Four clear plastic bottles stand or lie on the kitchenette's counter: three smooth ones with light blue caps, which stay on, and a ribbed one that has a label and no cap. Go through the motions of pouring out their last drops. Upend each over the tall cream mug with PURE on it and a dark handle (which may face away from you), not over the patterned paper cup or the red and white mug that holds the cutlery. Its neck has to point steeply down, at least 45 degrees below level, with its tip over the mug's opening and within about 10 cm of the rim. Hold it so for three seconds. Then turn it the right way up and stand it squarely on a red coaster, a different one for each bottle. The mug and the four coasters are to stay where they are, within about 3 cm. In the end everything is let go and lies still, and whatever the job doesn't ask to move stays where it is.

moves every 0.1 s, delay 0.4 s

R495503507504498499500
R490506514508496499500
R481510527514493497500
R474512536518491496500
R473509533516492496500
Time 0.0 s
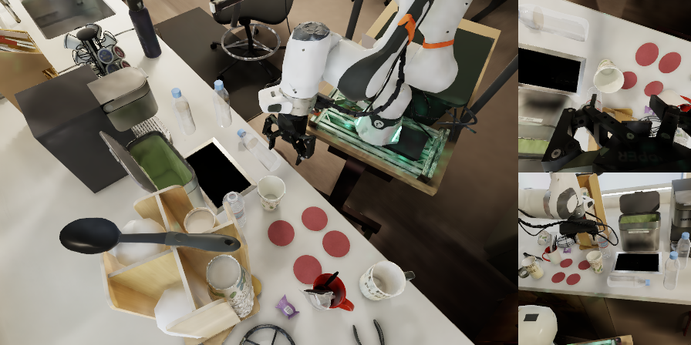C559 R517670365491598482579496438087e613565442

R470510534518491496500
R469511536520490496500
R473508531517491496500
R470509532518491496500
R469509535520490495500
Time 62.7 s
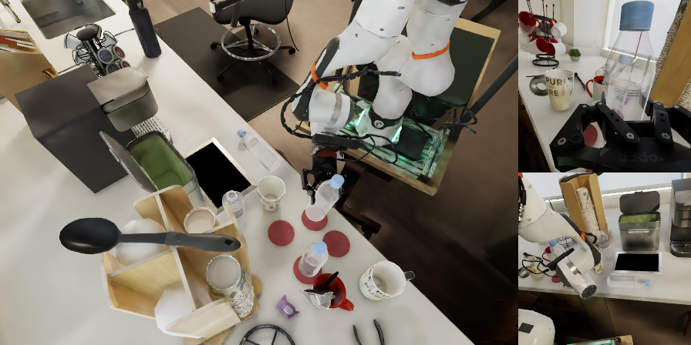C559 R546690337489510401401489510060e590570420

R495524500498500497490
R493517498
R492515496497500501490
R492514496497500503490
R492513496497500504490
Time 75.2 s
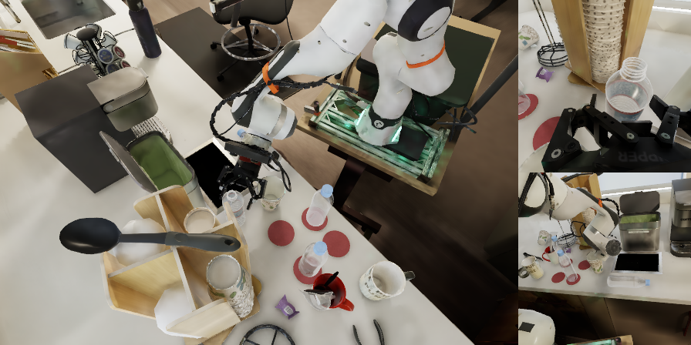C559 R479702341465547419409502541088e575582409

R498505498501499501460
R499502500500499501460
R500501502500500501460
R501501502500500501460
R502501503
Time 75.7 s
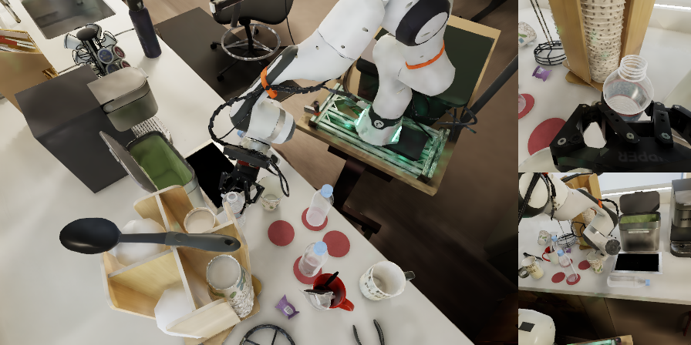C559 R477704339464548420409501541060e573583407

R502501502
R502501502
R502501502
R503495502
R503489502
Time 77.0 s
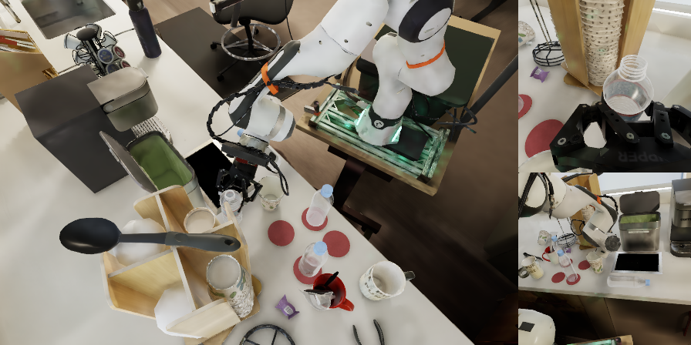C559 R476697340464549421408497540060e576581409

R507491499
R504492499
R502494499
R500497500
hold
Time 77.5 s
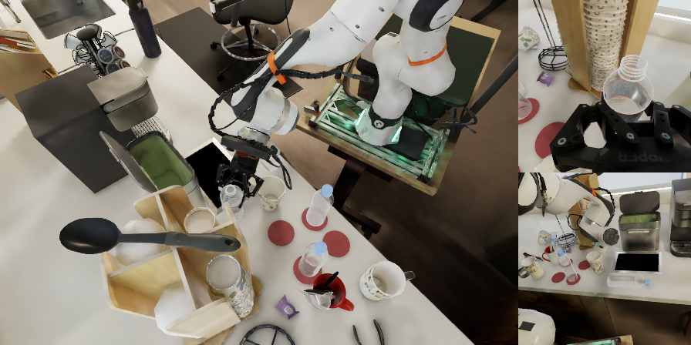C559 R478692340465550420408498539060e579578411

hold
R499502500
R499502500
R498501500
R498501500
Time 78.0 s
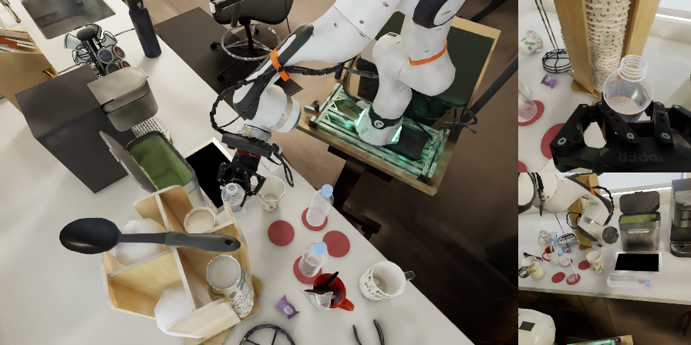C559 R479690340466549420408500539060e581576412

R498501500
R498501500
R498501500
R498501500
R498501500
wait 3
R499501499
R499501499
hold
R502495496504497501490
R504489494507494501490
R507477491512491503490
R509465489516489505490
R513456488518488506490
R517453486518488507490
R522456487518488507490
R526461488518487506490
R530469490519488505490
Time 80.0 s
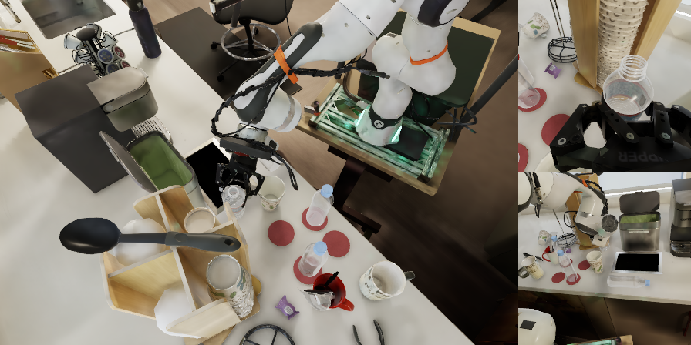C559 R480685337474562425404490525060e584575413

R533475493519489505490
R536480495518489505490
R540484496518490504490
R541487498519490504490
R542489498520490504490
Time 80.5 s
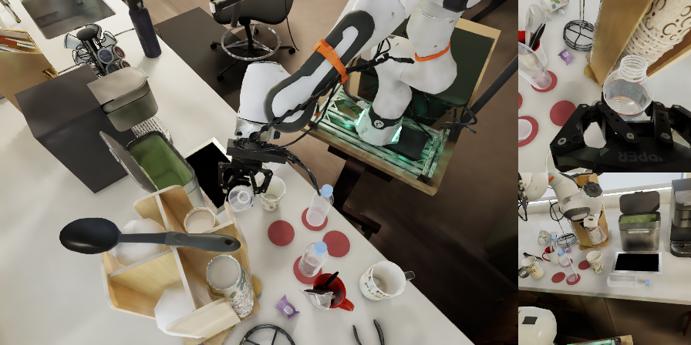C559 R487671330481578440403477502060e592571416

R544489495521491505490
R544489494522491505490
R544489491522492506490
R542488489523492506490
R540487488523493507490
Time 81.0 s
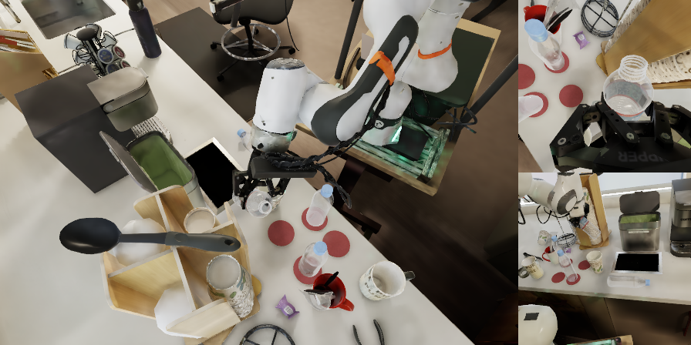C559 R498667325480590461406471480060e598569418

R539487487523494508490
R539488487523495509490
R540490486523495510490
R539492485523495510490
R539495485523495511490
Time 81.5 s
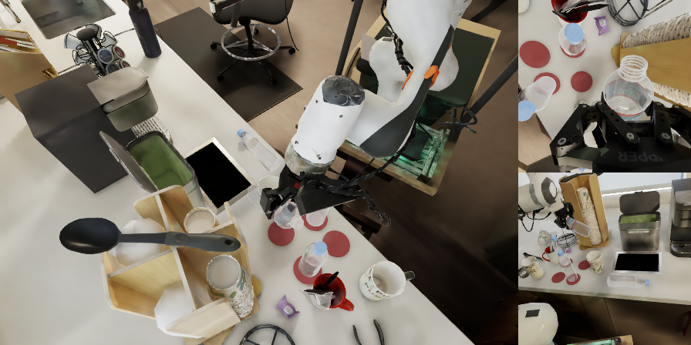C559 R514663319473595486413470461060e602568418

R538498485524495512490
R538500484524495513490
R538502484523496513490
R538503484523496513490
R537505485523496514490
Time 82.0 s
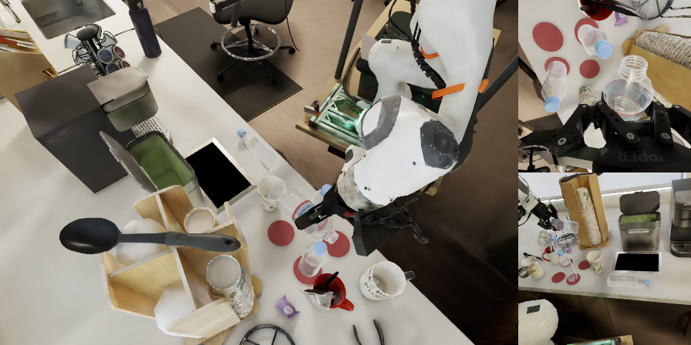C559 R529660313459591510422471445060e605569412

R536507485523496514490
R536510485523496515490
R535512485523496515490
R534513485523497516490
R532514486523497516490
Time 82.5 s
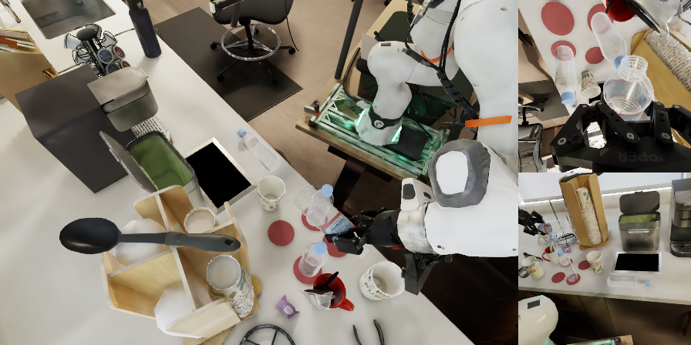C559 R545661307441575530432474431060e608574399

R531514486522497517490
R530515487521497517490
R522510491516499512490
R520509493514500511490
R517505495513500510490
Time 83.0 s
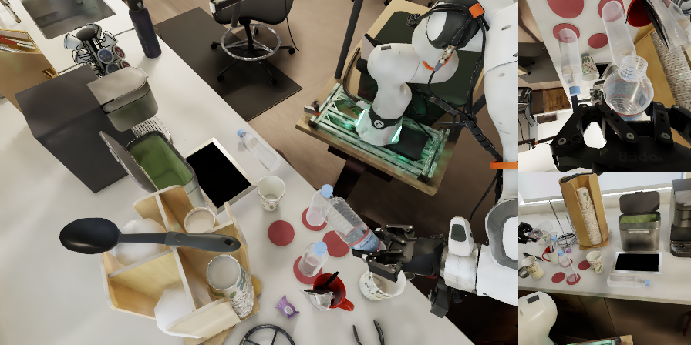C559 R556665303426553542442480421060e612583384

R516504496513500509490
R513503498511501507490
R512503498511501506490
R510502499510501505490
R509501499510501504490
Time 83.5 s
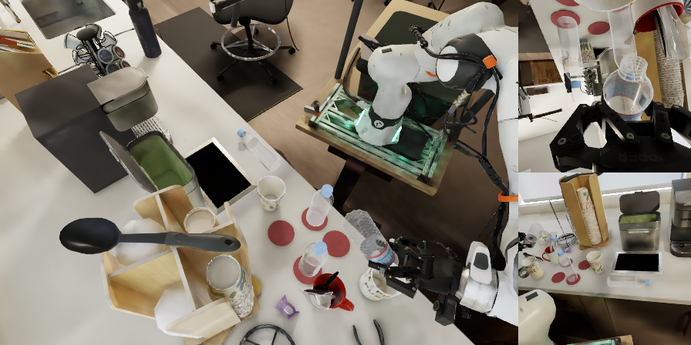C559 R565671299416529546449485415060e619596372

R509501499510500503490
R508500500510501502490
R508500500510501502490
R507501500511501503490
R506500500510501501490
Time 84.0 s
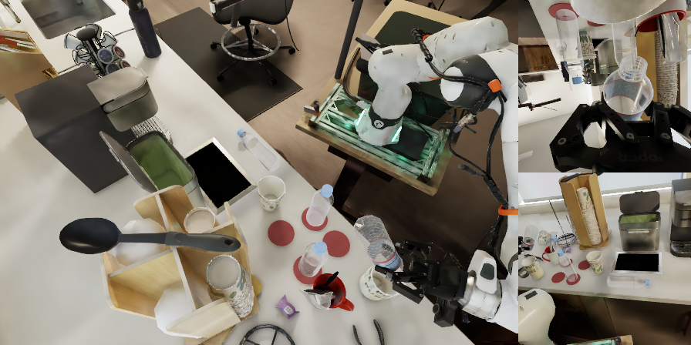C559 R569673297413519546451486414060e623602367

R504499501508501500490
R503497502507502499490
R502495503506502498490
R501495503506502498490
R502496503506502498490
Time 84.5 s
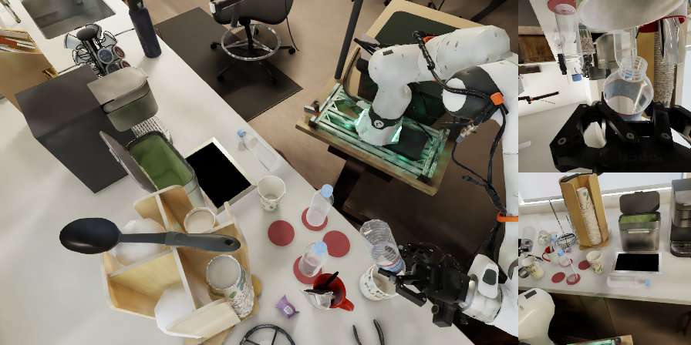C559 R571675296412511546453488413060e625606365

R502497503505501498490
R502500502503501499490
R502501502
R501501501
hold
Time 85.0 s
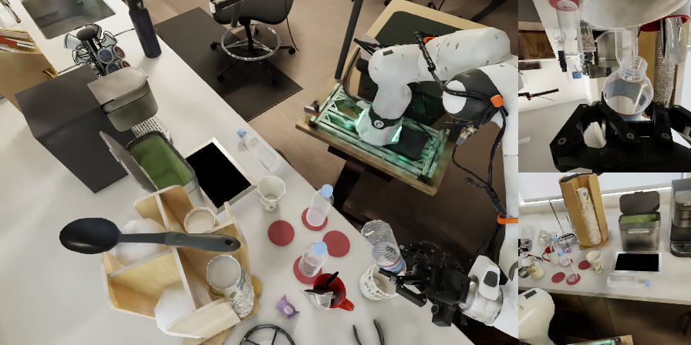C559 R571673296412510547452491413060e625607364

hold
hold
hold
hold
hold
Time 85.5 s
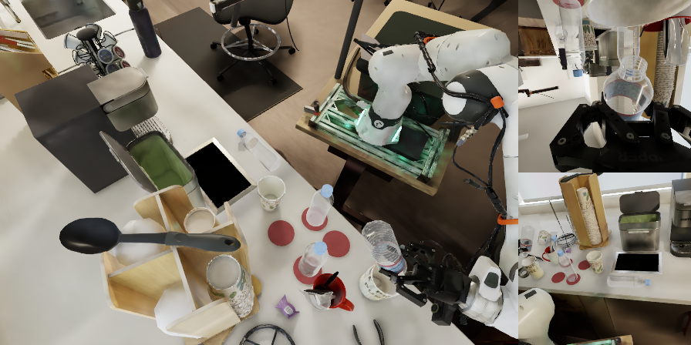C559 R571673297413510548452493413060e625608364

hold
hold
hold
hold
hold
hold
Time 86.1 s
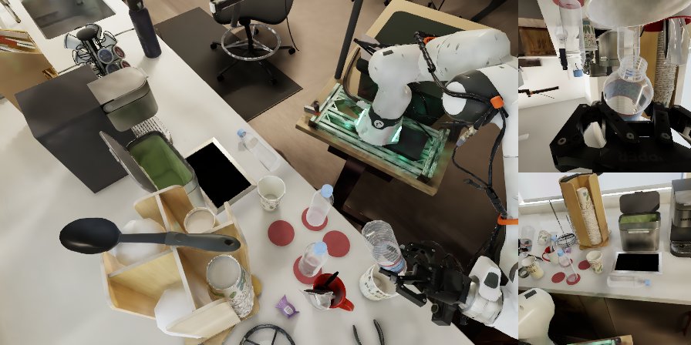C559 R571673297413510548451493413060e625608364

hold
hold
hold
hold
hold
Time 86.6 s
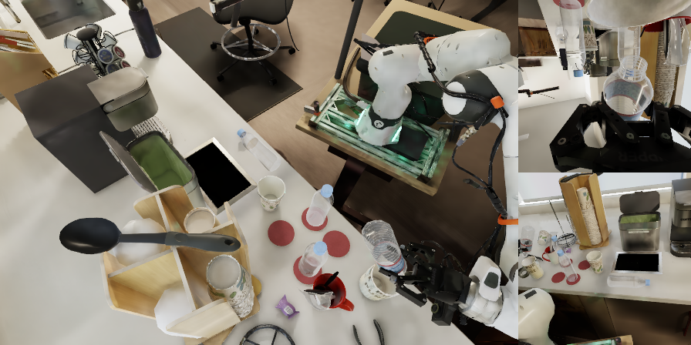C559 R572673297413510548451493413060e625608364

hold
hold
hold
hold
hold
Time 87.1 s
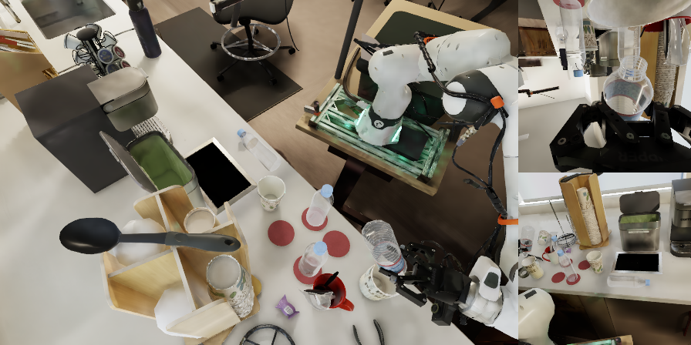C559 R571673297413510548451493413060e625608364

hold
hold
hold
hold
hold
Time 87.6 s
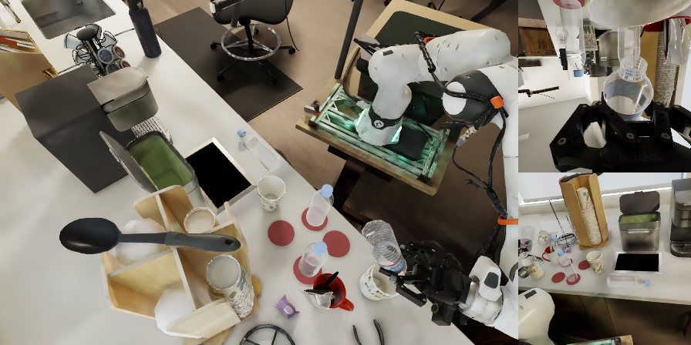C559 R571673297413510548451493413060e625608364

hold
hold
hold
hold
hold
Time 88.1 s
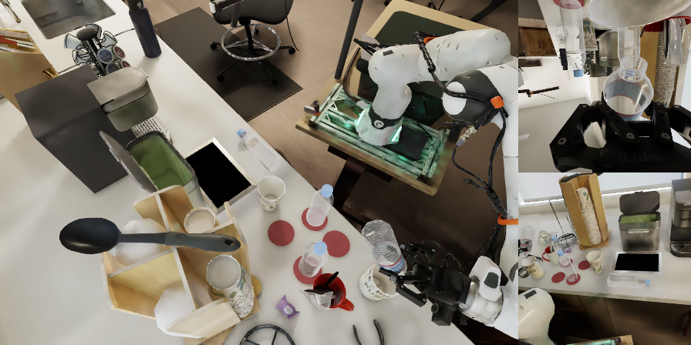C559 R571673297413510548451493413060e625608364

hold
hold
R495498501498501496490
R491496502497501492490
R484492502493502485490
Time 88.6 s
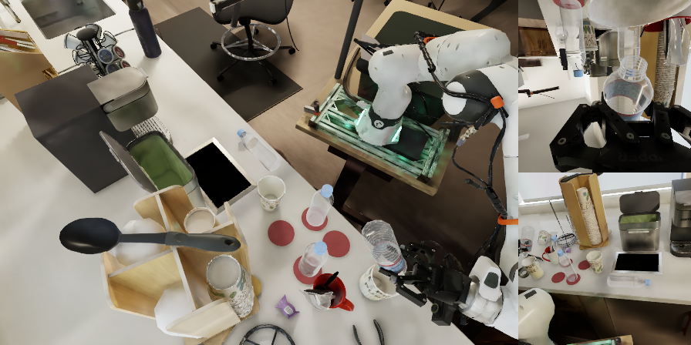C559 R571673297413510548451493413060e625607365

R477489502490503480490
R471486504489503476490
R469485506489502474490
R470486508489501474490
R472487509489500474490
R474489511489500475490
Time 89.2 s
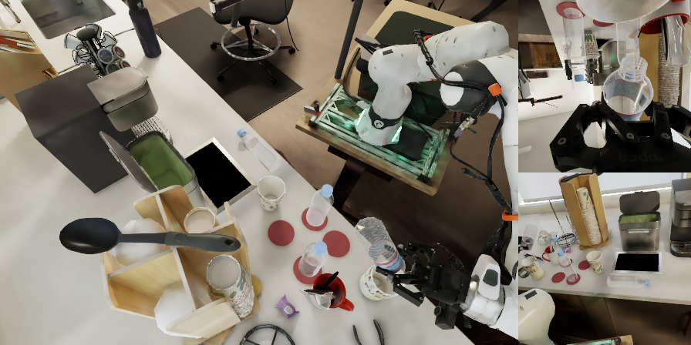C559 R567671297418527550446492416060e621601368

R475490511489499475490
R475490512488499475490
R475491513488499475490
R475491514487499476490
R476492514487499477490
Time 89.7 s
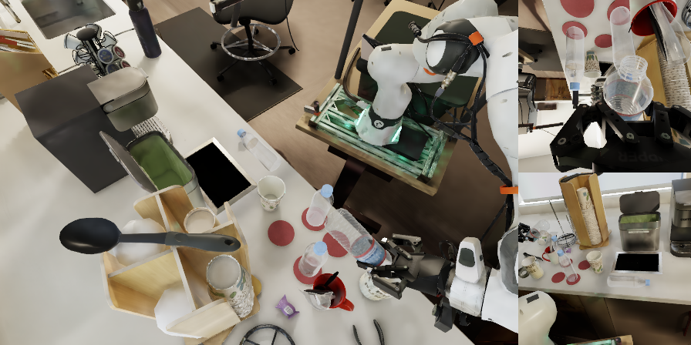C559 R556665298434559547439495421060e611588379

R476494515487499477490
R477495515486498477490
R476498516486498478490
R475500516485499478490
R476503517485499479490
